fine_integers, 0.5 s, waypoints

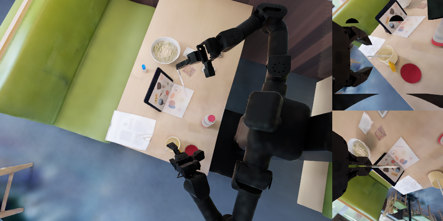R 464 -233 260, 55 15 -82, 58 63 51, 5. L 362 247 147, 52 -17 -84, -44 79 -43, 87. Camera 382 257 1290, 7 -21 -98, -95 -31 0
46381,-23291,26023,10591,23962,5211,490,36189,24679,14707,-7794,25170,-4501,8730

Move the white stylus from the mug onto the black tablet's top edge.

46368,-23270,26018,10604,23954,5216,0,37721,24191,11691,-7696,25258,-4630,2400
